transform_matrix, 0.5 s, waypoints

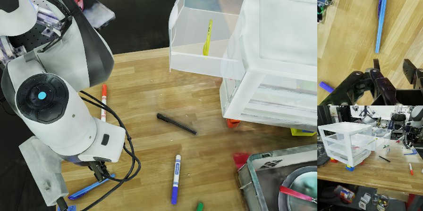R 629 -148 123, 0 1 -100, -97 23 1, 36. Camera 860 -186 777, -32 35 -88, 73 68 1
matrix: -0.226 -0.974 -0.002 0.629 -0.974 0.225 0.014 -0.148 -0.014 0.005 -1.000 0.123; gripper: 0.036

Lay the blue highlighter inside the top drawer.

matrix: -0.324 -0.946 -0.002 0.626 -0.946 0.324 0.002 -0.183 -0.001 0.002 -1.000 0.087
